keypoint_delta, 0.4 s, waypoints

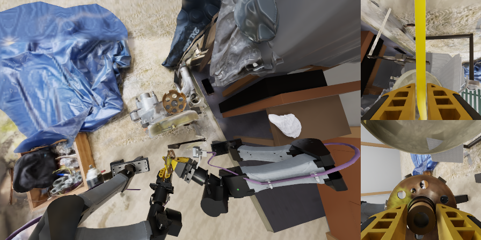R 21 446 -130, -83 36 42, 39 92 -2, 31. L -21 536 -201, 21 68 70, -97 21 9, 10. Camera 855, 9 99 10, 100 -9 0

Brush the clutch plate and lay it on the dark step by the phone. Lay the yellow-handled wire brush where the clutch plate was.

R499497500512528498488471500 L499499501509499499490503501
